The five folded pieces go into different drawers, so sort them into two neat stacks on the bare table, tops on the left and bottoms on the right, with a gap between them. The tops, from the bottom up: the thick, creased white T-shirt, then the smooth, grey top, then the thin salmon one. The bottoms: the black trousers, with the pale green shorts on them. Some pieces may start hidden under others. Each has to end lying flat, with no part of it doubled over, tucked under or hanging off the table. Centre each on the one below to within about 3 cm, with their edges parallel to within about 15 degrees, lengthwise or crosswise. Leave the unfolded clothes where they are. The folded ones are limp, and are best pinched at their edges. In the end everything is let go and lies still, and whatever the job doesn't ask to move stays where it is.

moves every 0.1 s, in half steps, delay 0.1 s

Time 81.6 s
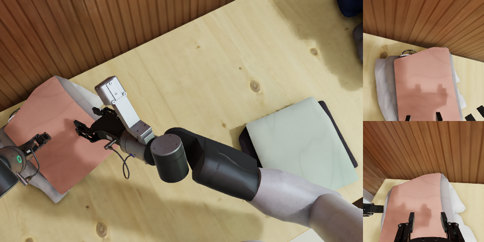C570 R446737340428550548566530568046e569725286 L421736323501589545575469559045e407684215

hold
hold
hold
hold
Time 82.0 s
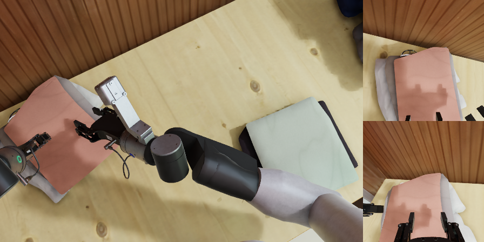C570 R446737340428550548566531568046e569725286 L421736323501589545575469559045e407684215

done
